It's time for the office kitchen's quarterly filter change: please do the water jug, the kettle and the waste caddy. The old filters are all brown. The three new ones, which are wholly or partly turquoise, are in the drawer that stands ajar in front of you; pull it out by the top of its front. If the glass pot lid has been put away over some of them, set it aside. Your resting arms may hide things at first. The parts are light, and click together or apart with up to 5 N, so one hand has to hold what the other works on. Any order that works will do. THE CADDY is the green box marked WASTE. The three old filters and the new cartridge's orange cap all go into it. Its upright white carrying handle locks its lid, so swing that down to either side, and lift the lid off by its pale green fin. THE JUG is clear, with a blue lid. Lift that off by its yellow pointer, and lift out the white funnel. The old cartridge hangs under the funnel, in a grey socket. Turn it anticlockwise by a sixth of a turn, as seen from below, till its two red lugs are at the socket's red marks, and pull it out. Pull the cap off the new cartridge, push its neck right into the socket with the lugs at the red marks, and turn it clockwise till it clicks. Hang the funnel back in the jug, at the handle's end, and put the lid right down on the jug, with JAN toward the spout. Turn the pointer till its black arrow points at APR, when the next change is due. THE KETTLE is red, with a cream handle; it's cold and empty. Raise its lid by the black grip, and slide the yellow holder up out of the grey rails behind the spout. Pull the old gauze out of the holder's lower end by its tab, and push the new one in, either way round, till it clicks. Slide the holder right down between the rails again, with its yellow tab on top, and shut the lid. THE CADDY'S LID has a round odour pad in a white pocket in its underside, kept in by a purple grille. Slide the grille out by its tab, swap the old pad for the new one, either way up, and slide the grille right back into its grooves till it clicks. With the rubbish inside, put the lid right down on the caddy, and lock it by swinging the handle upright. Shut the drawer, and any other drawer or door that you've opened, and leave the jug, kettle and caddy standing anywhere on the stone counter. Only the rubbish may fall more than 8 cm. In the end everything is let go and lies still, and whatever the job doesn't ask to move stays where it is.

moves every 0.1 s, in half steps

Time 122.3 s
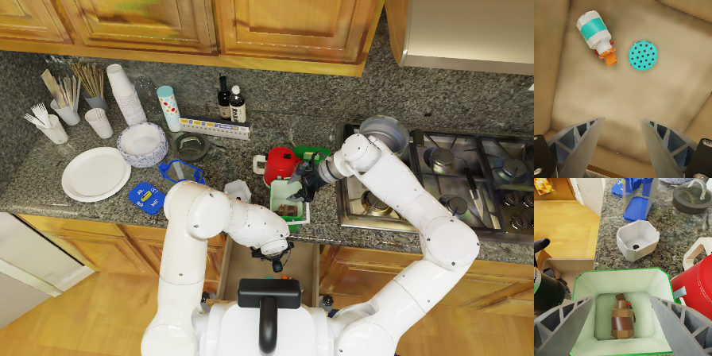C557 R520737391436577507510500599058e605674317 L511795355506599513404509474036e466654330

L534540470489468502500
L534538470489468502500
L531536473489468502500
L529534474489470500500
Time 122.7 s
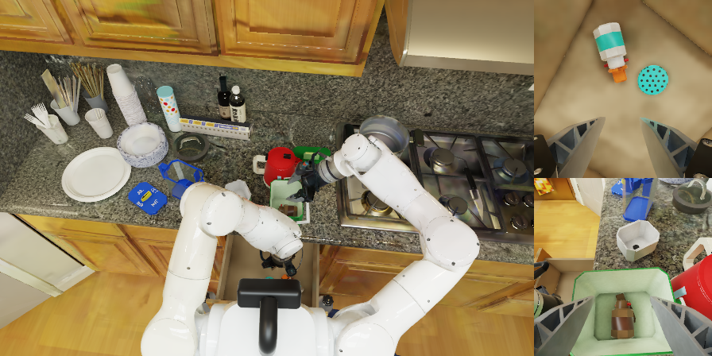C557 R520737391436577507510500599058e604674317 L517802350502600507413505451036e471662335

L523534479491474501500e502548529
L520536482493478502500e499550527
L520536482492480499500
L515534482494480500500
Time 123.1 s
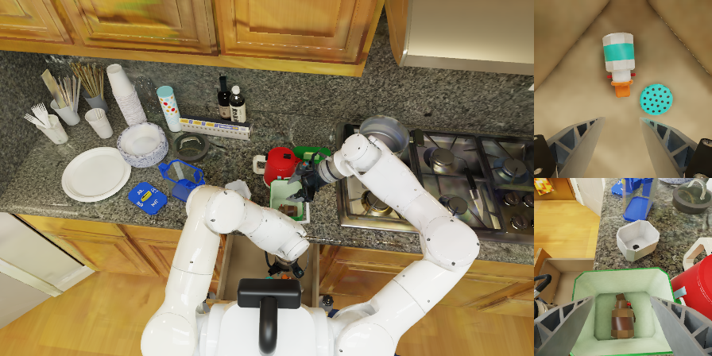C557 R520737391436577507510500599058e604674317 L520809347500600503422502437036e472671339

L510520489496490500500
L505518491498496499500
L503520499500496500500e490530516
L500524496497496501500e487534517
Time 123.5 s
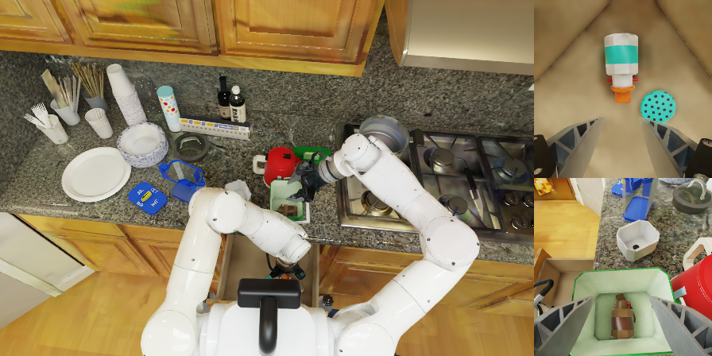C557 R520737391436577507510500599058e604674317 L521813347500600502425501434036e472676341

L505520493496494499500
L504516495
L503514497498496499500
L501516498
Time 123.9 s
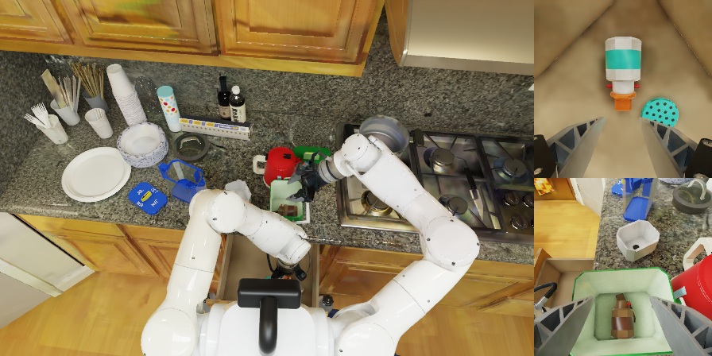C557 R520737391436577507510500599058e604674317 L522816346501600500427501432036e471680343

L498516499499496502500
L499512497e490522509
L501506498e486518508
L504502495
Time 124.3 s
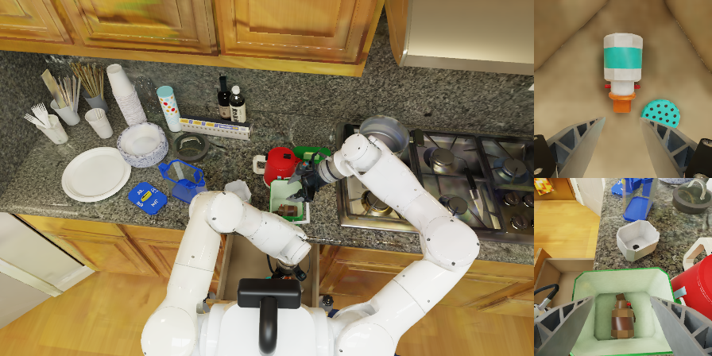C557 R520737391436577507510500599058e604674317 L521818346500600500428500431036e471683344

hold
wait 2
L500516500500500500506
L500530500500500500506
L497526497
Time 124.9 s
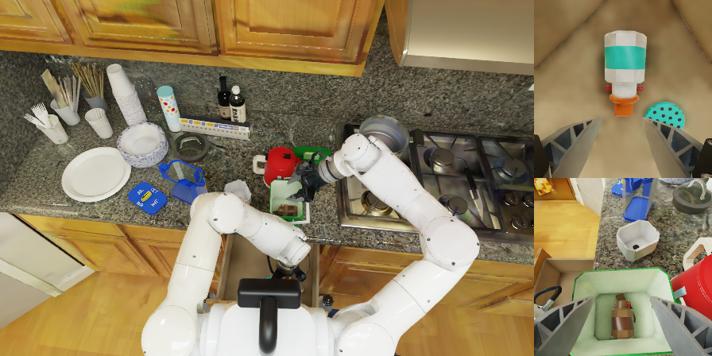C557 R520737391436577507510500599058e604674317 L522821346500600500428500431041e471686344

L499524497
L500522500
L499522497e492526505
L499514497e489522507
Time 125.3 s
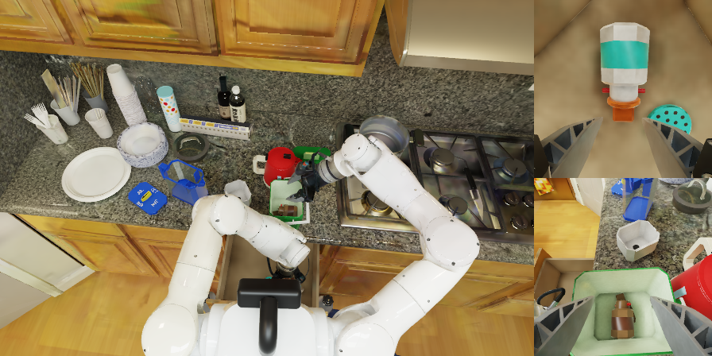C557 R520737391436577507510500599058e604674317 L521825346500600501427500431041e471690345

L501512496
L501514498
L501516498
L499516497
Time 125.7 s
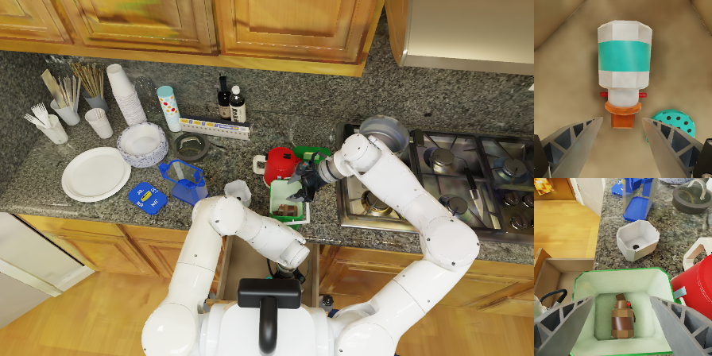C557 R520737391436577507510500599058e604674317 L522828346500600500428500431041e471692345

L500512500
L498508499e492512504
Le490508503
hold
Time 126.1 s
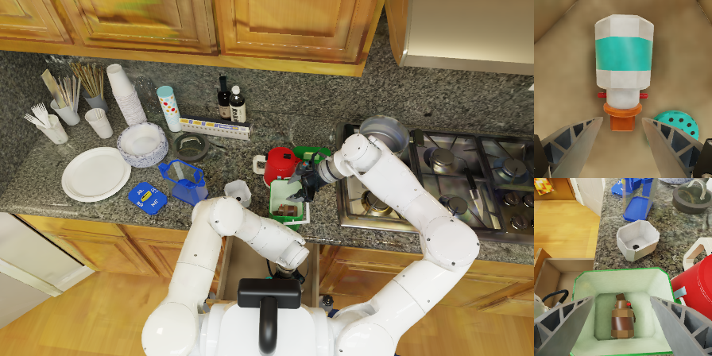C557 R520737391436577507510500599058e604674317 L521829346500600500428500431041e470694346

hold
L501500498498500499460
L500500500500500500460
L499500502500500500473
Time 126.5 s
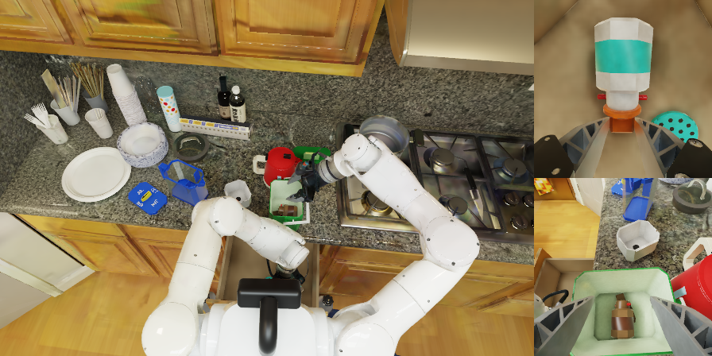C557 R520737391436577507510500599058e605675316 L521829346500600500428500431023e470694346

L500500500500500500478
L501500498500500500478
L501500498500500500478
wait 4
R531480503502508507500 L500478500
R562458506501514513500 L500458500
R579446510502518518500 L500428506502498494490
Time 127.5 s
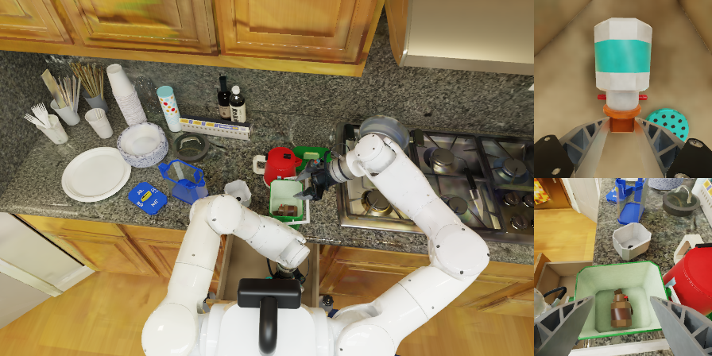C557 R528732392432573511516500599058e609676311 L521824345500600500428500431023e468690346

R576446509504518518500 L499408508505494491490
R565454509503516514500 L495408513507492488490
R551464506503512510500 L495418513507492486490
R543470505503508510500e517520476 L489426513507490486490
